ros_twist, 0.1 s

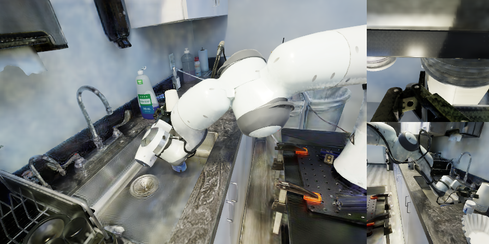R 695 -220 84, -3 -95 32, 100 -3 -1, 79. Camera 286 526 430, 39 -79 -47, -92 -37 -14

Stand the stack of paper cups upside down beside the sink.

twist: {linear: {x: 0.003, y: 0.003, z: -0.005}, angular: {x: -0.02, y: -0.01, z: 0.03}}
gripper: {position: 0.079}
